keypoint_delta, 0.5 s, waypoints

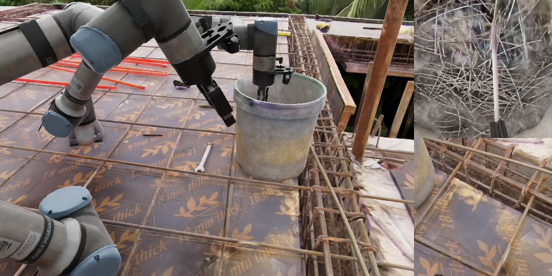R 37 312 605, 45 88 16, 31 1 -95, 88. L 198 507 1000, 4 100 -1, -27 0 -96, 3. Camera 728, 0 52 85, 100 0 0

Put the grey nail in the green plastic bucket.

R500500500499500504501500496 L519602536482500508474500500
